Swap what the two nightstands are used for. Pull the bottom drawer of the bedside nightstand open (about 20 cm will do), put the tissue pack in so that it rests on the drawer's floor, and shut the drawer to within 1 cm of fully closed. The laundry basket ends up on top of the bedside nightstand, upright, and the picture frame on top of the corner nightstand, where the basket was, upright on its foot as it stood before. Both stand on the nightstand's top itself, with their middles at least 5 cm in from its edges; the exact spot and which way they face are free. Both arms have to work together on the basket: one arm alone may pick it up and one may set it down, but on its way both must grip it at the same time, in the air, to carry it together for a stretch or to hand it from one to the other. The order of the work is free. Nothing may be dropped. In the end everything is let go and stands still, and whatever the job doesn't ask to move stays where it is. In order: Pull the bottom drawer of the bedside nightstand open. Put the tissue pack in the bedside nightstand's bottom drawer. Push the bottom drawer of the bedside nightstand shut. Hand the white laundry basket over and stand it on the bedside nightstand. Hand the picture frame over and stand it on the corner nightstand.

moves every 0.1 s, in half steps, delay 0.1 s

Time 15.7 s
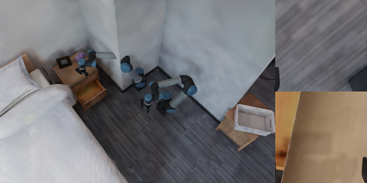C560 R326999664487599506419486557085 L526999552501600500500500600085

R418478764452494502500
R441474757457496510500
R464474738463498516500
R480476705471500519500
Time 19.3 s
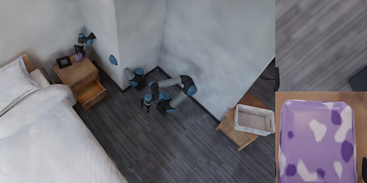C560 R307999733480591463413501550085 L526999552501600500500500600085

R500502494
R500502494
R500500496
R500502496
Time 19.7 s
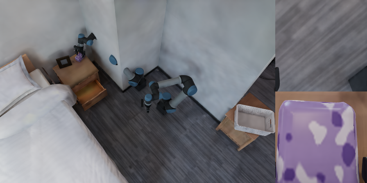C560 R306999732480591463413501550085 L526999552501600500500500600085

R502500496
R502500496
R502498496
R500498496
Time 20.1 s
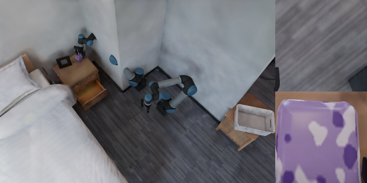C560 R306999732480591463413501550085 L526999552501600500500500600085

R500496496
R500498496
hold
R502498498
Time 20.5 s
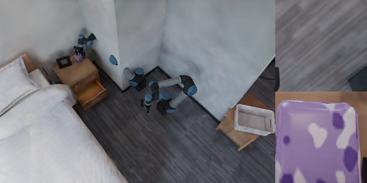C560 R306999731480591463413501550085 L526999552501600500500500600085

R502498498
R502498496
R500498496
R500498496
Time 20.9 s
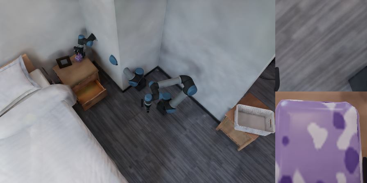C560 R306999731480591463413501550085 L526999552501600500500500600085

hold
hold
R502496498
R502496498
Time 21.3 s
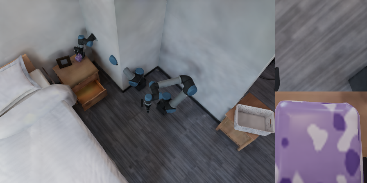C560 R306999731480591463413501550085 L526999552501600500500500600085

R502496500
hold
hold
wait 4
R500500500500498500460
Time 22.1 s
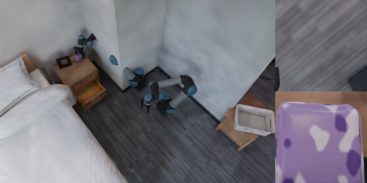C560 R306999730479591463413501550085 L526999552501600500500500600085

R500500500500498500460
R500500500500498500460
R500504502500500498460
R500504500500500498460
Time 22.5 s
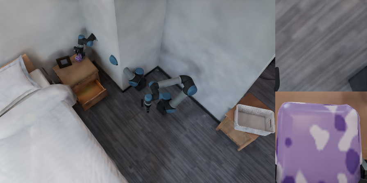C560 R306999730480591463413500549066 L526999552501600500500500600085

R500504500500500500460
R498504500500500500460
hold
hold
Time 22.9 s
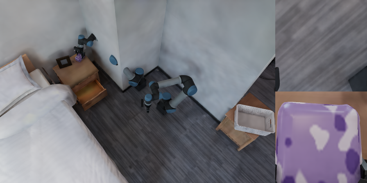C560 R306999731480591463413500549066 L526999552501600500500500600085

hold
hold
R502480492
R507460484500502500490
R514436463500514500490
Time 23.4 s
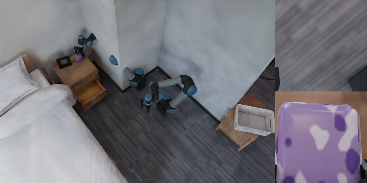C560 R306999730480591463413501549066 L526999552501600500500500600085

R519424447500526500490
R523420433500538500490
R524426429500542502490
R526430427500544502490
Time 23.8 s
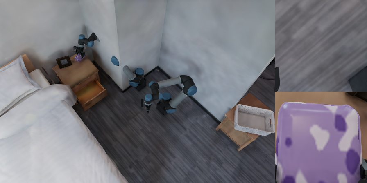C560 R309999721475591467422502563066 L526999552501600500500500600085

R526430427502544502490
R526428429502544500490
R528430429502544500490
R523440443500536500490
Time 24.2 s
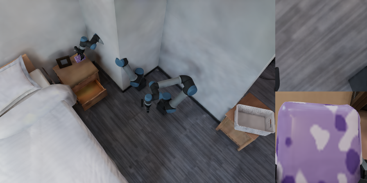C560 R313999708466591476443501582066 L526999552501600500500500600085

R518454455500528502490
R509474476500514502490
R505484488500506502490
R502492498
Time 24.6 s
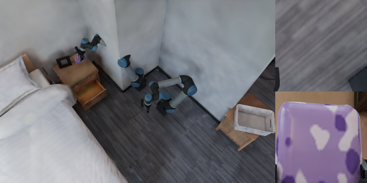C560 R316999701463591481457501590066 L526999552501600500500500600085

R502492500
R502494500
R502494500
R500494500
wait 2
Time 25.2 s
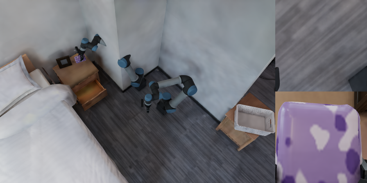C560 R316999700463591481457501590066 L526999552501600500500500600085

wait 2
R500502498
R502504492500504498490
R503508482500508496490
R504510470498514492490
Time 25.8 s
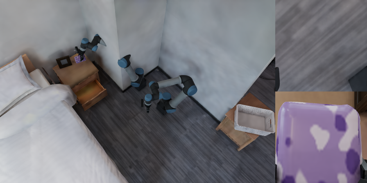C560 R316999700463591482458501591066 L526999552501600500500500600085

R506516460499518490490
R508520452499522490490
R509524446501524488490
R511524440501528488490
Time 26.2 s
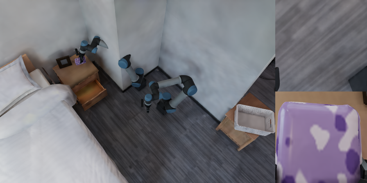C560 R318999693466593485469504595066 L525999552501600500500500600085

R513526433501530486490
R516530429501534486490
R518528425503536488490
R520530423505540490490
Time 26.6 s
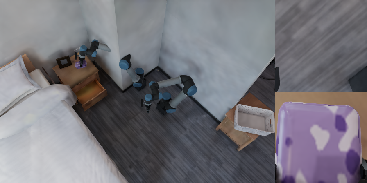C560 R320999681471595492489505599067 L525999552501600500500500600085

R522530421505540490490
R526528419504542492490
R528526419506542494490
R530526419508542496490
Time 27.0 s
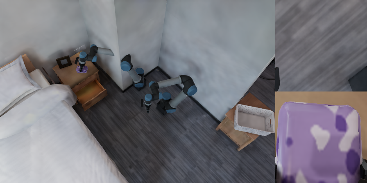C560 R325999666475597501515503599066 L525999552501600500500500600085

R530522421508540498490
R532524424508540500490
R532524426508540502490
R534524428508540504490
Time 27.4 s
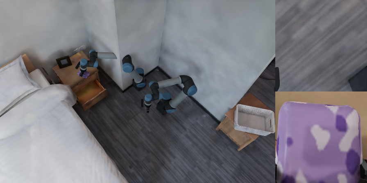C560 R330999652477596512540498592066 L525999552501600500500500600085

R532522432508538504490
R531520436508534506490
R531516442508530508490
R529514445507528510490
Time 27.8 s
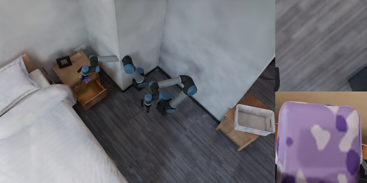C560 R336999640476595522560497580066 L525999552501600500500500600085

R527510451507526510490
R524508457505522510490
R520508463504518508490
R516508471504514506490
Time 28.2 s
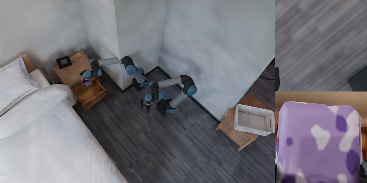C560 R341999632474592529572499569066 L525999552501600500500500600085

R511504479504512504490
R507504486502506504490
R502504492
R500506498
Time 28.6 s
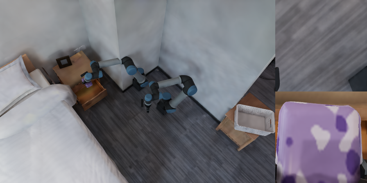C560 R343999628473591532577501564066 L525999552501600500500500600085

hold
hold
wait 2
R494514498
R482548497
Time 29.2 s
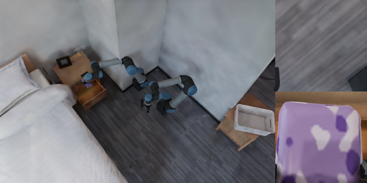C560 R343999628472591532577501564066 L525999552501600500500500600085

R464598496
R454648498
R450688501
R458714508
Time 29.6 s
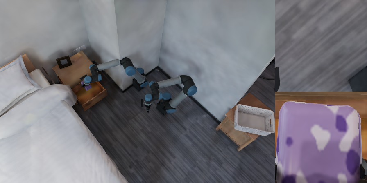C560 R337999627472591532576501564066 L525999552501600500500500600085

R469730514
R487730521
R505720528
R518698531
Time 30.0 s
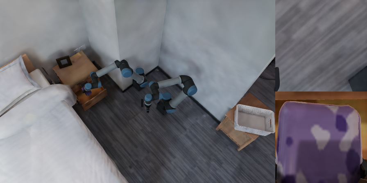C560 R332999630472591532576501565066 L525999552501600500500500600085

R526668531
R529628525
R521582519
R511538511
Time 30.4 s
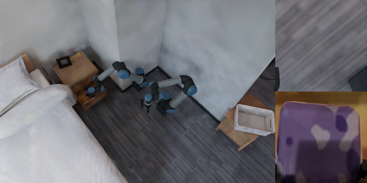C560 R336999634472591532576501565066 L525999552501600500500500600085

R502514506
R502506502
R500506502
R500504502
R500504502
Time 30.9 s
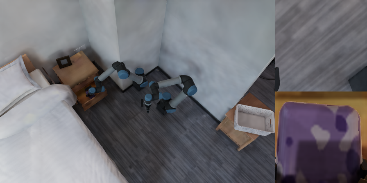C560 R337999635472591532576501564066 L525999552501600500500500600085

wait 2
R500508500
R500516500
R500520500
R502520500
R502520500
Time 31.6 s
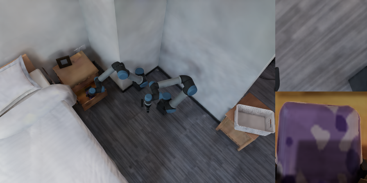C560 R337999635472591532576501564066 L525999552501600500500500600085

R502520500
R500514500
R502506500
R502502500500500498519
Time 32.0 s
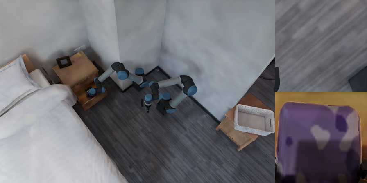C560 R337999635472591532576501564066 L525999552501600500500500600085

R502502500500500498519
R500502500500500500519
R500502500500502500512
hold
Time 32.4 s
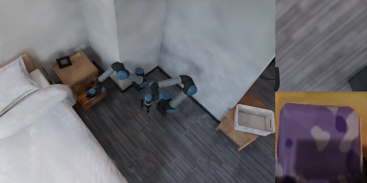C560 R337999635473591532577501564085 L525999552501600500500500600085

hold
hold
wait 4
R504480494
R511460487
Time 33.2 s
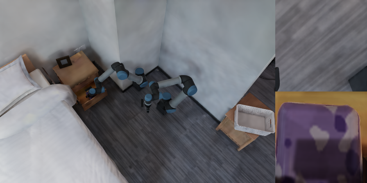C560 R337999635473591532577500564085 L525999552501600500500500600085

R521424473
R528402465
R534388454506498506500
R539392450509498510500
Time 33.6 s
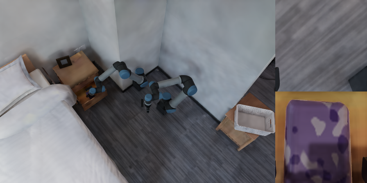C560 R342999631474591533577499564085 L525999552501600500500500600085

R543396444515500515500
R545398444515500515500
R545398440517500517500
R545398440517500517500
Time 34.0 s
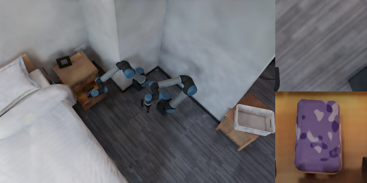C560 R350999621467585541577499564085 L525999552501600500500500600085

R545398440517500517500
R547398442517500517500
R539414452513500515500
R530430461509500510500
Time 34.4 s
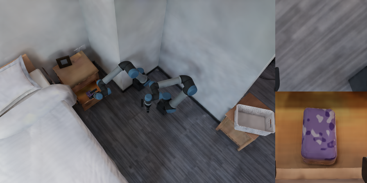C560 R358999611459576550577499564085 L525999552501600500500500600085

R515460481504500506500
R506476492
R502488500
R502490500
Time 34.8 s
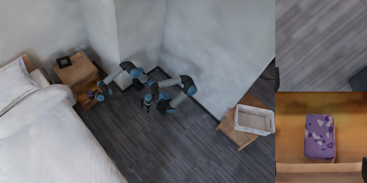C560 R360999607457573553577499564085 L525999552501600500500500600085

R502490500
R500494500
hold
hold
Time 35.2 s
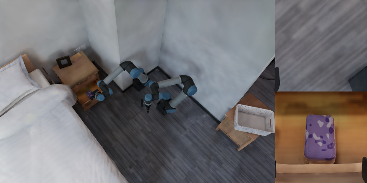C560 R361999607456573552577500564085 L525999552501600500500500600085

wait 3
R496522498502500500500
R490578497506500504500
R486646497512500509500
R492688504513500511500
R501682510514500509500
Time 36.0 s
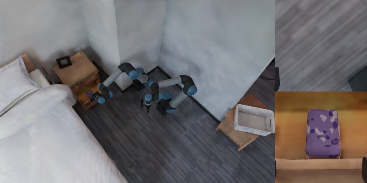C560 R359999607454569555577501564085 L525999552501600500500500600085

R509634512510500507500
R508570508506500502500
R506526504
R502510502
